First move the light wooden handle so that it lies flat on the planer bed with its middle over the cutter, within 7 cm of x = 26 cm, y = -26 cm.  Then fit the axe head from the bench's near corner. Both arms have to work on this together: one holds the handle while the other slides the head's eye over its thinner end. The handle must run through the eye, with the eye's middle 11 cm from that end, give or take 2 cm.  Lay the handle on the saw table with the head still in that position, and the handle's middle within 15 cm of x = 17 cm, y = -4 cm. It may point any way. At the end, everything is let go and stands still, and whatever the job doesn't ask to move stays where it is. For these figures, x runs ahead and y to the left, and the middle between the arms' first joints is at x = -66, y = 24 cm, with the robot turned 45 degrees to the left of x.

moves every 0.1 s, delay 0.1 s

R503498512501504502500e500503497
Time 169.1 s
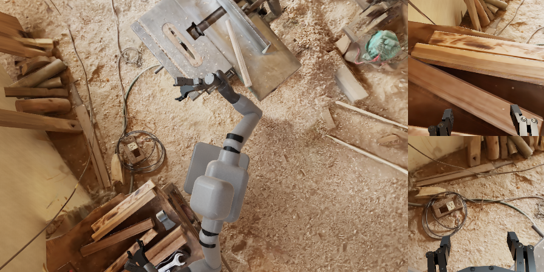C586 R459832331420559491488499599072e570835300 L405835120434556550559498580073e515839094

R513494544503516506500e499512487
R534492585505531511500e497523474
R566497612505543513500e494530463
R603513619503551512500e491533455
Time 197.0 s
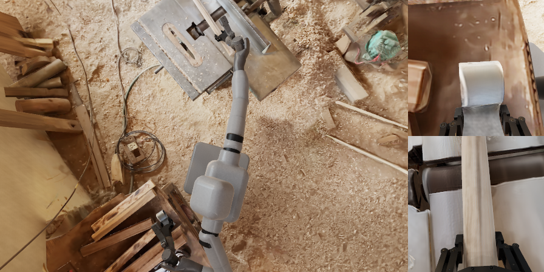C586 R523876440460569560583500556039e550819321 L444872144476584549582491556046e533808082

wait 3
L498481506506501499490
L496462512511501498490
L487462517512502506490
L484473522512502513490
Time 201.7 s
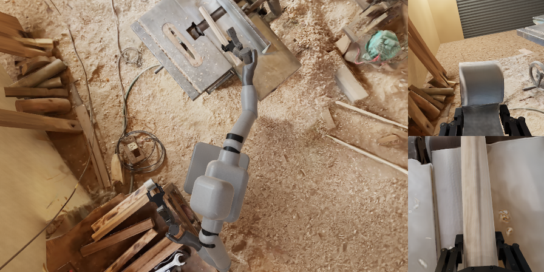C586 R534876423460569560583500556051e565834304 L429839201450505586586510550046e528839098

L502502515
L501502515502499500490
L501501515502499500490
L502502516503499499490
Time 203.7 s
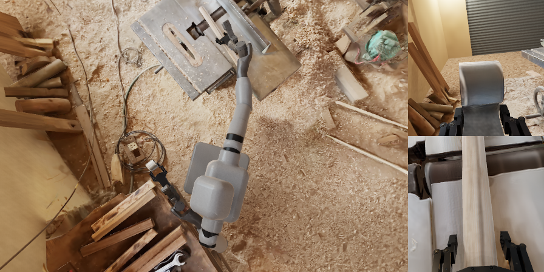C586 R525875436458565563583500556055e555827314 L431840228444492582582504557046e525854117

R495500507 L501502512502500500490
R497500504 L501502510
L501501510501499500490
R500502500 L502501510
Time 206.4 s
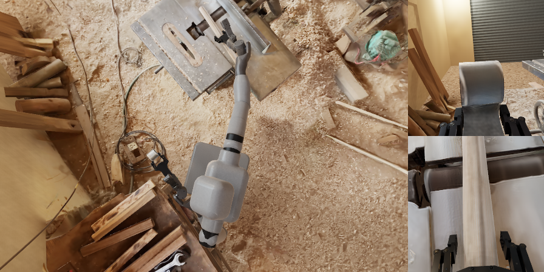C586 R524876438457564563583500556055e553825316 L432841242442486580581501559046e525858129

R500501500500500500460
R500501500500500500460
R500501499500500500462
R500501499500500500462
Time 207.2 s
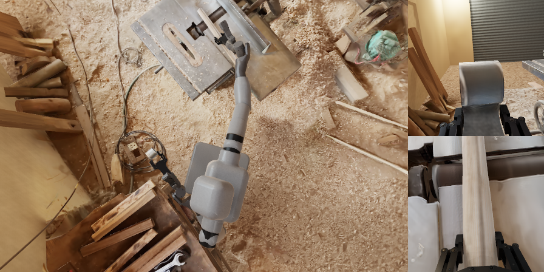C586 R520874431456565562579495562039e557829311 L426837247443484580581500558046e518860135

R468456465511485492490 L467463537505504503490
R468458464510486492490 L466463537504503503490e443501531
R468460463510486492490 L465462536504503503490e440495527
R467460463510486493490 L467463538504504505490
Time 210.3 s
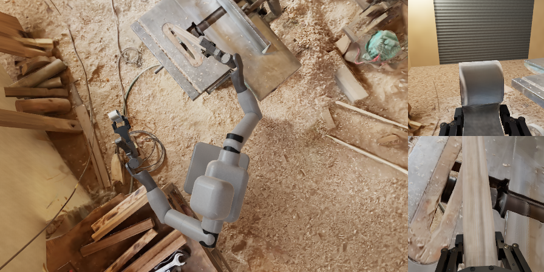C586 R500849406447562559553469579039e570834300 L382824293462491592593495537046e451831164

L498499500
hold
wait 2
R494496497502498500490e500501499
R478484489507492499490e501499500
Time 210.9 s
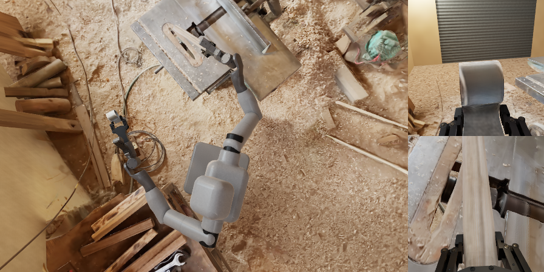C586 R499849406447561559552469579039e570834300 L381824293462492592593496538046e450829164

R455469475513484497490e503497501
R436459458518477496490e504495502
R424454440521471496490e505494503
R420456420522468496490e505493503
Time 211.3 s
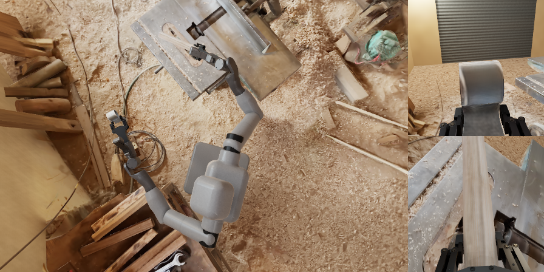C586 R476833390432550554526448581039e572833301 L381824293462492592593496538046e450829164

R423460404522466496490e505493503
R431467393521465497490e505493503
R445476391519467498490e505493502
R461484400515472499490e505494501
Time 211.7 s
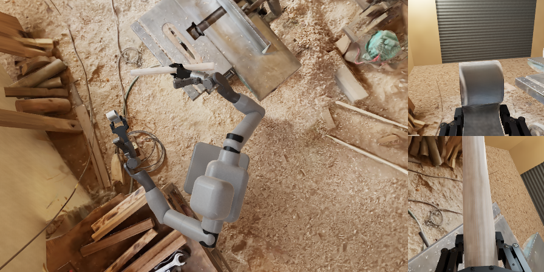C586 R450819349413539529488424564039e573830302 L381824293462492592593496538046e450829164

R476490420511478499490e503496501
R488495451507487500490e502498500
R496499480503495500490e501499500
R499501496
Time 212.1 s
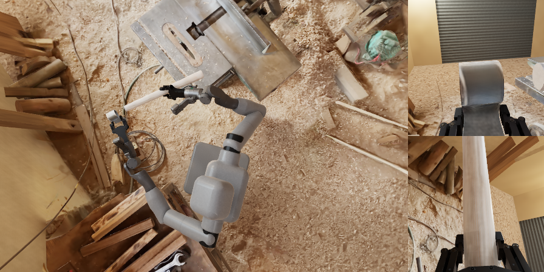C586 R444816326408537514475418551039e574828303 L381824293462492592593496538046e450830164

hold
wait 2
L508500504e502503500
L525500509e506508499
L532499511500499500490e507510498
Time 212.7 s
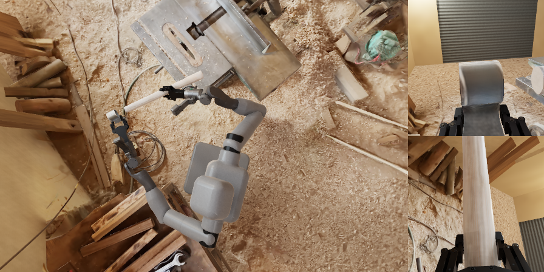C586 R444816326408537514475418551039e574828303 L384824295461492592592496539046e450830164

L521499507e504506499
L506500502
hold
hold
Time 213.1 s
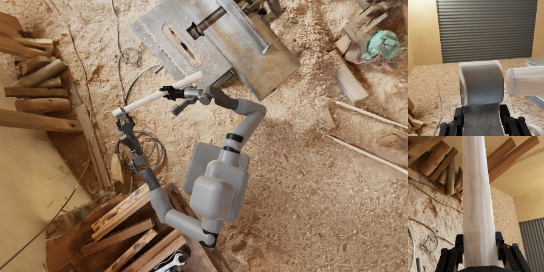C586 R444816326408537514475418551039e574828303 L389824297461492592592496539046e452832164

hold
L501501501
L503502501
L504501502500500501490
L505500503
L505499503
L506499503e495495498
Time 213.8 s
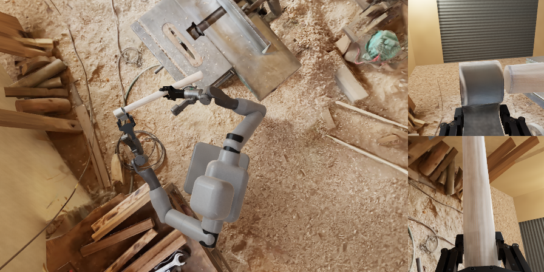C586 R444816326408537514475418551039e574828303 L390824297460492591592497539046e452832163

L506499503e494493497
L505498502
L504497502
L504497502
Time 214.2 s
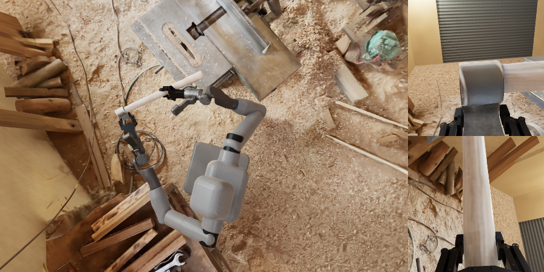C586 R444816326408537514475418551039e574828303 L392825298461492592592496539046e451831163

L504498502
L505499503
L506499503
L506499503e496495499
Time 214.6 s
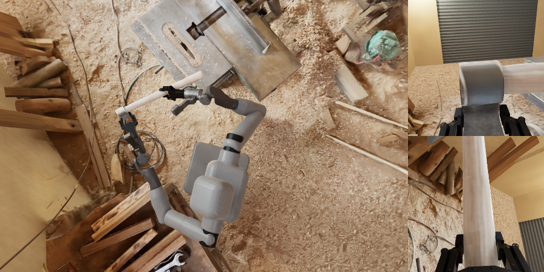C586 R444816326408537514475418551039e574828303 L393824299460492591592497540046e451831163

L504499502e496495499
L502498500
L500498500
hold
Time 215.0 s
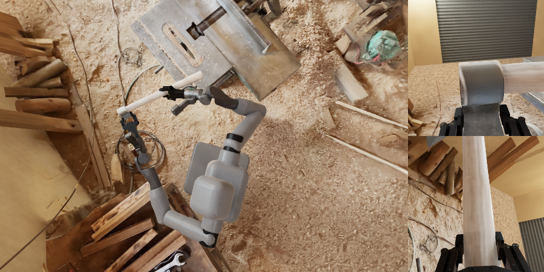C586 R444816326408537514475418551039e574828303 L395825299461492592592496539046e450830163

hold
L500498500
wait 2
L506499503
L511499505
L516500507
L516502507
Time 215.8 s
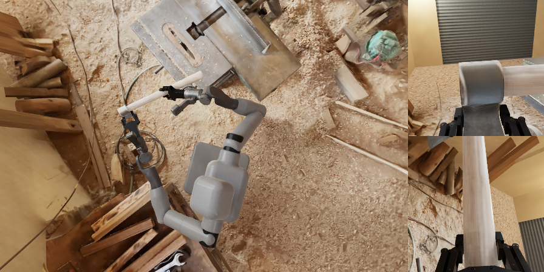C586 R444816326408537514475418551039e574828303 L397824301460491591592497539046e450830164

L515502507
L515501507e498497502
L514501506e498496502
L515499506
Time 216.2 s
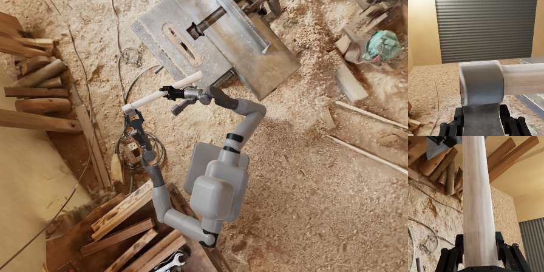C586 R444816326408537514475418551039e574828303 L403824303461491591592497539046e451831165

L514499506
L516500507
L515502507
L515502507
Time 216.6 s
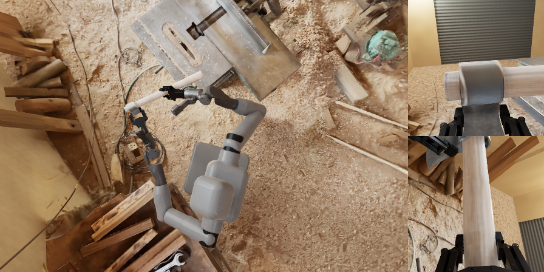C586 R444816326408537514475418551039e574828303 L408823306460491591592497539046e451830166

L514502506e499496504
L513502506e498495503
L509499504
L509499504
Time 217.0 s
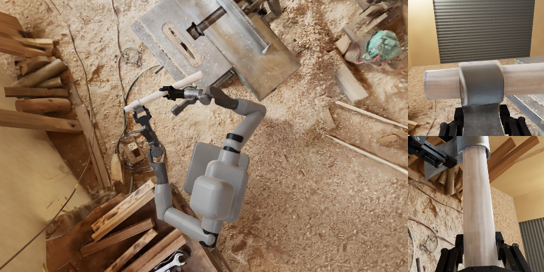C586 R444816326408537514475418551039e574828303 L413824308461491592592497539046e451830168

L508499504
L510500504
L509501503
L508502503e498496503
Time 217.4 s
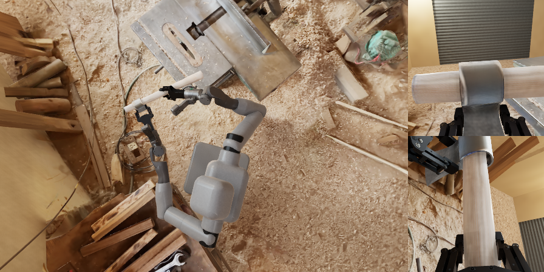C586 R444816326408537514475418551039e574828303 L415823309461491591592497539046e451829169

L507502503e497494503
L506500503
L506499503
L506499503
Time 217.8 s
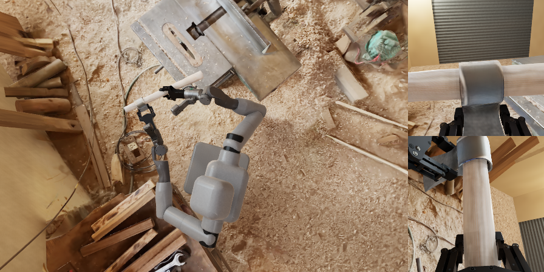C586 R444816326408537514475418551039e574828303 L418824311461491591592497539046e451829169

L505500502
L505501502
L505501502
L506501502e498495502
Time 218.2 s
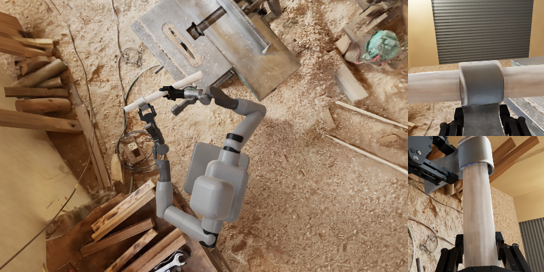C586 R444816326408537514475418551039e574828303 L419823311461491591592497539046e451828170

L505501502e497495502
L504499502
L504500502
L505500502
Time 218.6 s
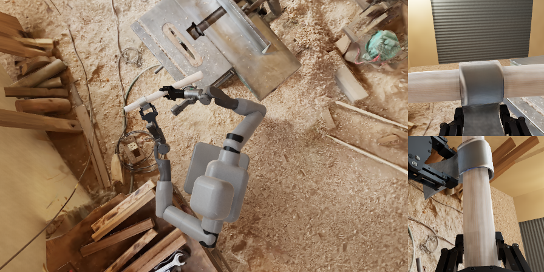C586 R444816326408537514475418551039e574828303 L421824312461491592592497539046e451827171

L505500502
L504500501
L502501501
hold
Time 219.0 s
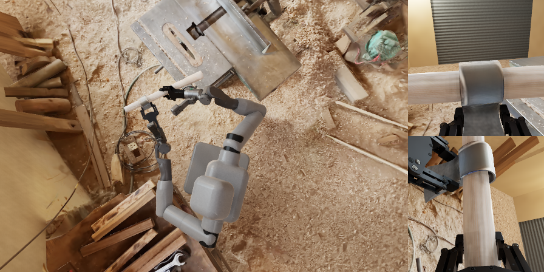C586 R444816326408537514475418551039e574828303 L422823313461491592592497539046e451827171

L500502500
L500502499
L500502500
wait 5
L500502500
L500504500
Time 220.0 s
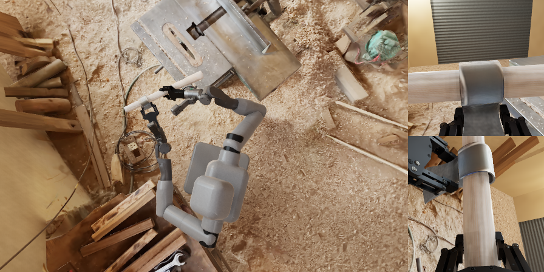C586 R444816326408537514475418551039e574828303 L422824313461491592592497539046e451827171

L500503500499499500527
L501501500500500500527
L502499500500500500523
L500501500500500500507
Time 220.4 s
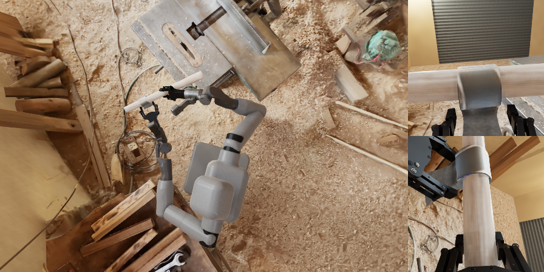C586 R444817326408537514475418552039e574828303 L422824313460491591592497540071e451828172

hold
hold
hold
L505492485
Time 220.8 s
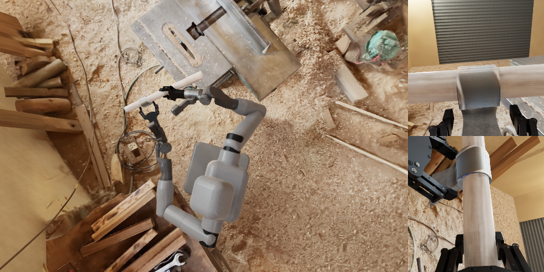C586 R444817326408537514475418552039e574828303 L422824313460491591592497540071e451828169

L511482470
L514474464
L516472464
L510482478
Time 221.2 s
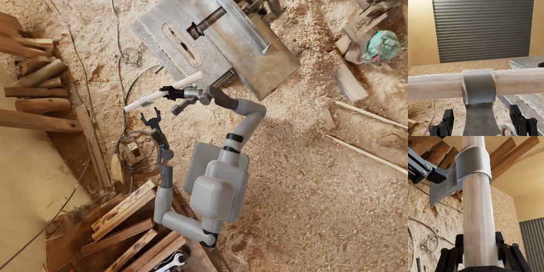C586 R444816326408537514475418551039e574828303 L428816300460492591592497540071e448828162

L503493493
hold
hold
hold
R503504515499505501490e501503496
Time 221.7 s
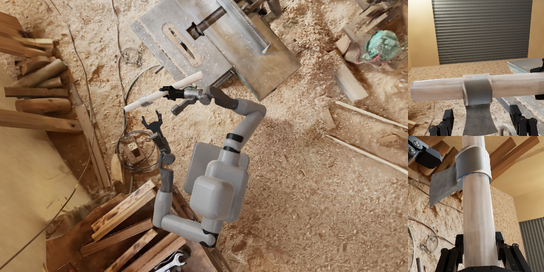C586 R444816326408537514475418551039e575829301 L429814299460491591592497540071e447827158

R513518552497517504490e505510486
R533541592496530505490e509517473
R558566610496539502490e511521463
R576580600497539498490e510520460
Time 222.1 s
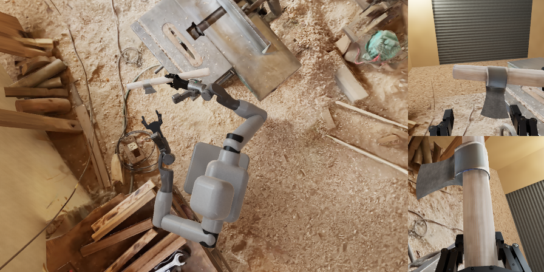C586 R455829359418532548502418557039e577834294 L429814298460491591592497540071e447827158

R575577572499532496490e508515464
R553555539499520496490e505509476
R521525511499507498490e502503490
R502504500
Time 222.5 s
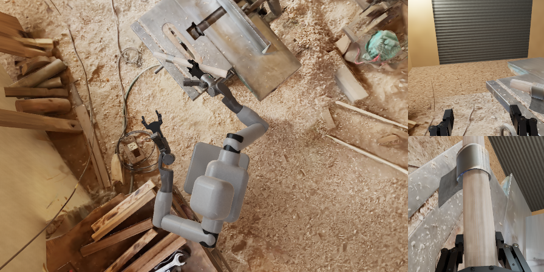C586 R478851380439535571516418555039e580839283 L429814298460491591592497540071e447827158

R497498498
R498499498
R498499498
R498499498
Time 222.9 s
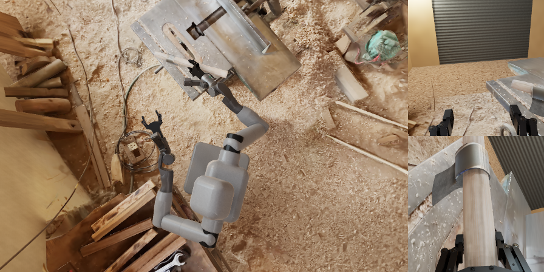C586 R477851380438535570516418555039e580839283 L428814298460491591592497540071e447827158

R498499498
R498500499
hold
hold
hold
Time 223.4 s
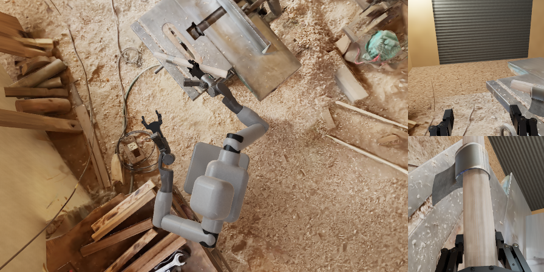C586 R477851380438535570516418555039e580839283 L428814298460491591592497540071e447827158

hold
R501503505497500501490
R503505510495500501490
R505504515495501502490
R505503516495501502490
R505504515494500502490
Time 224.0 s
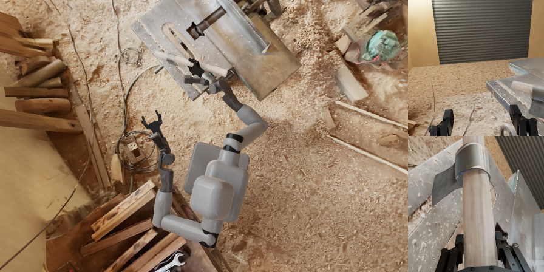C586 R478853384437540567517423562039e579839286 L428814298460491591592497540071e447827158

R505504515494500502490
R504502511497501501490
R504502511496501501490
R504505512494500502490
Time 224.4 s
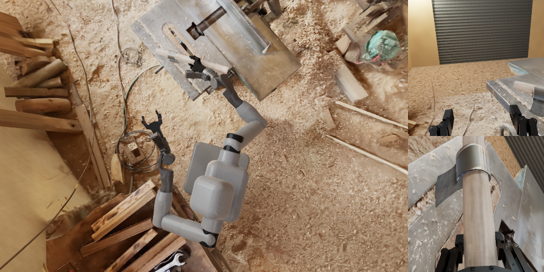C586 R478855388436543564518428567039e577838289 L428814298460491591592497540071e447827158

R506507515493501502490
R506509515492501502490
R505509514492500502490
R504506509495500501490
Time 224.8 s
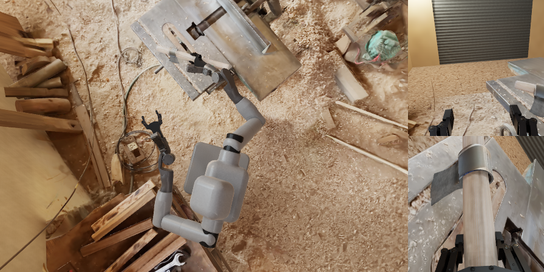C586 R480857393434547559520436574039e575837293 L428814298460491591592497540072e447827158

R504507508494501501490
R504509509490500502490
R505509513488500503490
R504505510492501503490
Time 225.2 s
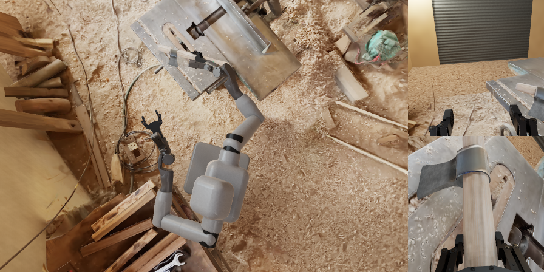C586 R481861396433553552521446581039e572836297 L428814298460491591592497540072e447827158

R504505509492501503490
R503508509489500503490
R504508512489500503490
R503505508493500502490
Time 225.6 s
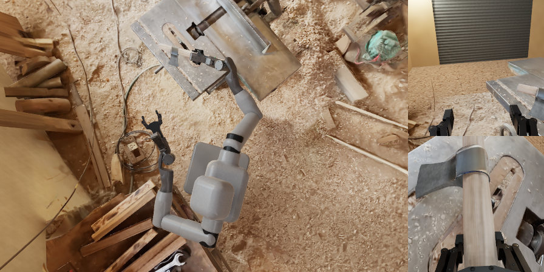C586 R482863400431557545523458588039e569834301 L428814298460491591592497540072e447827158

R502506506493500502490
R501507505491500503490
R502507507491500503490
R502506507492500502490
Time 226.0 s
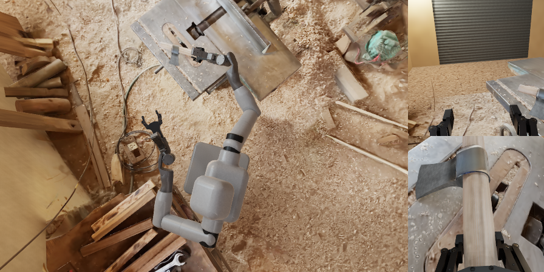C586 R483866402429559539524468592039e566832305 L428814298460491591592497540072e447827158

R501505505494500501490
R501505503494500501490
R501505502493500502490
R501505503493500502490
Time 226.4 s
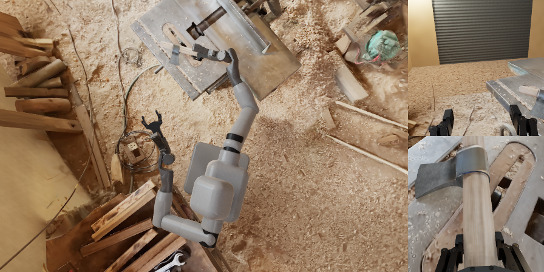C586 R483868404429561534524477594039e564830309 L428814298460491591592497540072e447827158

R500505503494500502490
R500505502494500501490
R500504501494500501490
R500503501495500501490
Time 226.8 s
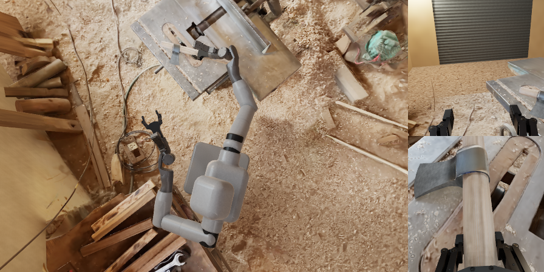C586 R483869405428563529525484596039e561828312 L428814298460491591592497540072e447827158

R501504501495500502490
R500504501495500502490
R500504501495500501490
R500504501495500501490
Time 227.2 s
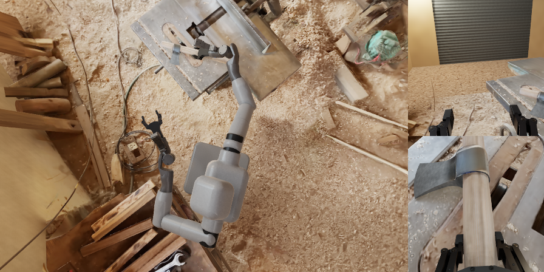C586 R484871406427564525525490596039e559826314 L428814298460491591592497540072e447827158

R500504501494500501490
R500504500494500501490
R499503500495500502490
R500503501495500502490
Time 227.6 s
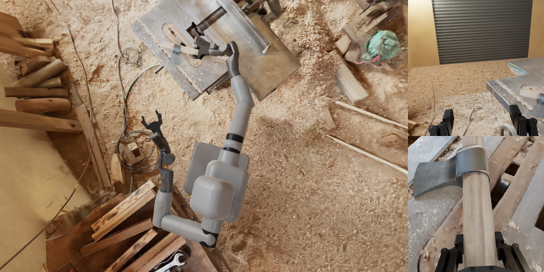C586 R484872407427564521525497597039e556823316 L428814298460491591592497540072e447827158

R500502500496500501490e497491506
hold
R502503499
R501503498
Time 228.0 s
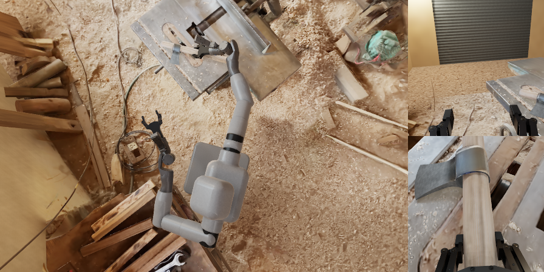C586 R484873407426564520525499597039e555822318 L428814298460491591592497540072e447827158

R500501498
hold
hold
R500503499
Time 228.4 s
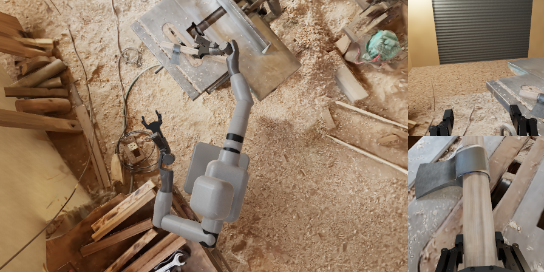C586 R484873407426564519525500597039e555822318 L428814298460491591592497540072e447827158

R501504500
R501505500
R500505499
R500505499
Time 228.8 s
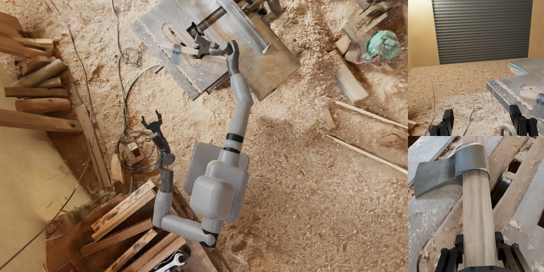C586 R484874407426564519525500597039e555822318 L428814298460491591592497540072e447827158

R500504500
R500505500
R501506500
R501506500
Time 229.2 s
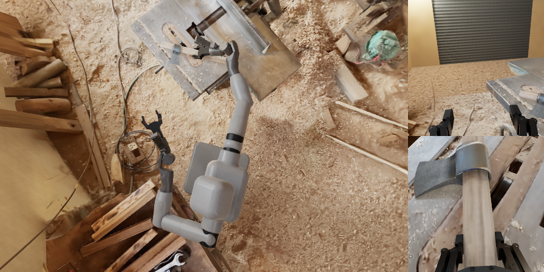C586 R483875407425564519525500597039e554822318 L428814298460491591592497540072e447827158

R501506500e501496502
R502508500e501496502
R504509499
R500500500500500500490
